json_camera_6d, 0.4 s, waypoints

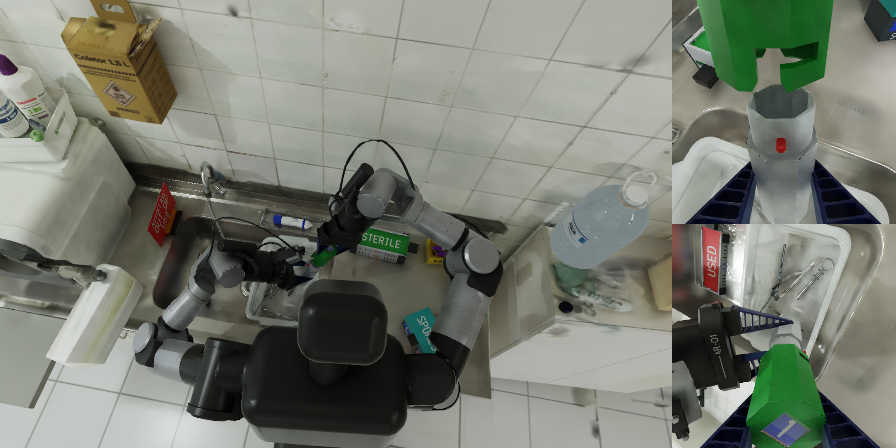R -28 81 1121, -47 49 73, 87 10 49, 46. L -83 145 1215, 76 14 64, 21 87 -45, 42. Camera 1239, 1 -47 -88
{"right": {"position": [-0.028, 0.081, 1.121], "rotation": [-0.164, -0.865, 0.475, 0.866, 0.104, 0.488], "gripper": 0.046}, "left": {"position": [-0.083, 0.145, 1.215], "rotation": [0.615, -0.476, -0.628, 0.213, 0.868, -0.449], "gripper": 0.042}}

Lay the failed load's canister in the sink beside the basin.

{"right": {"position": [-0.032, 0.086, 1.127], "rotation": [-0.166, -0.863, 0.477, 0.869, 0.101, 0.485], "gripper": 0.030}, "left": {"position": [-0.084, 0.142, 1.215], "rotation": [0.615, -0.476, -0.629, 0.217, 0.869, -0.446], "gripper": 0.028}}
